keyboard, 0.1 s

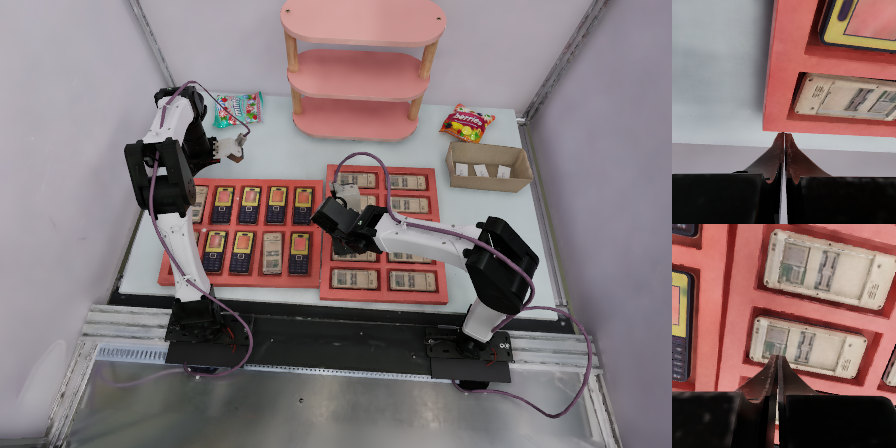R 35 869 412, -10 84 53, 99 1 17, 0. L -378 874 626, -2 100 -7, 18 -7 -98, 0. Camera 946, 1 88 47, 100 -2 0

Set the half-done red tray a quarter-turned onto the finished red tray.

L> a3 r1 w1 i1 e2 z36
